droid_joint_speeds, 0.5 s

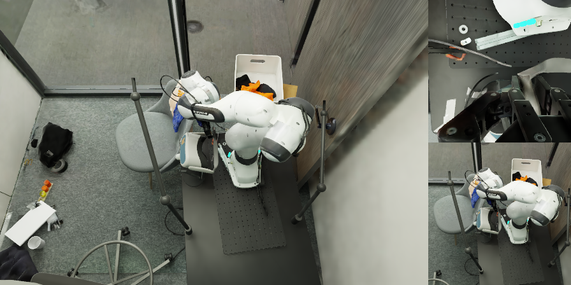R joints 29 -45 28 -168 24 101 -59, 178 -78 333, -21 34 -92, -4 93 35, 19. Camera 224 604 1586, -4 -45 -89, -100 10 0

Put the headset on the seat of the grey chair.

[0.03, 0.01, -0.02, 0.00, -0.01, 0.01, 0.02, 1.00]
